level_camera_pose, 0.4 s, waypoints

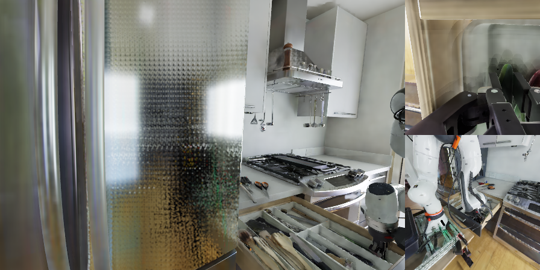R 794 564 654, 30 94 15, -87 33 -37, 18. Camera 429, 0 9 100, 100 -3 0
R698641414530594515413533463018

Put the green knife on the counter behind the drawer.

R699641414531594515414534462018
